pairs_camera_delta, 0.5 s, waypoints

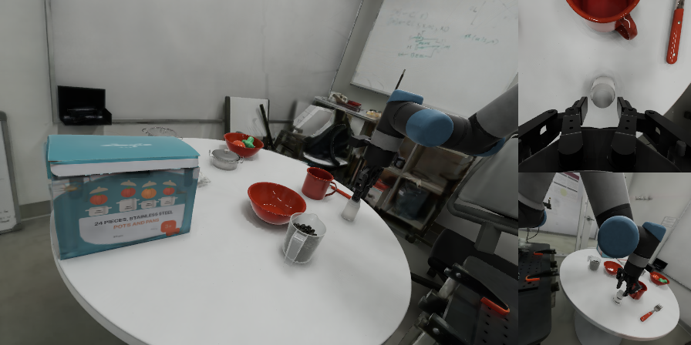R 301 65 797, -25 88 41, 68 -14 72, 40. Camera 402, 25 -88 -42

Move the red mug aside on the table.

position x=-49 y=-95 z=+75 rotation rx=-0.2 ry=-0.3 rz=+0.5 grip=-10
